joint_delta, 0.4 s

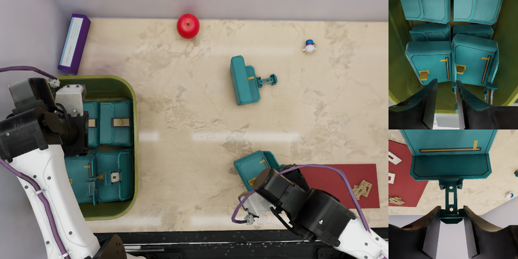R joints 53 105 94 -75 15 -65, 268 -80 169, 23 -11 -97, 87 46 16, 34. L joints 21 117 121 -89 -2 19, 340 455 201, 7 6 -100, 4 -100 -6, 22. Camera 307 199 870, 12 -4 -99, -1 -100 4

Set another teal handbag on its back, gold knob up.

R566580574415543413466 L500500500500500500499
